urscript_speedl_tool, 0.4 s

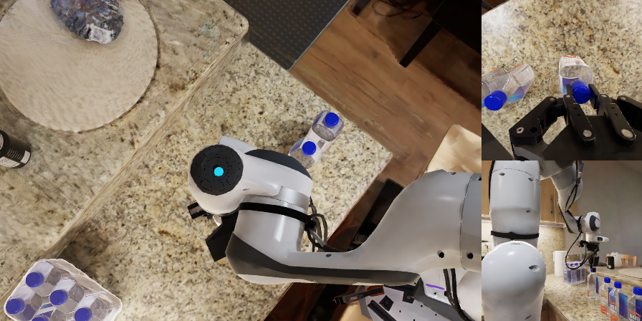R -37 955 104, 1 100 -2, -91 0 -42, 29. Camera 1150, 0 98 20, 100 0 0

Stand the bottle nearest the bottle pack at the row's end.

speedl(in_tool([0.006, -0.075, 0.005, 0.00, -0.02, -0.65]), a=5)
rq_move(255)
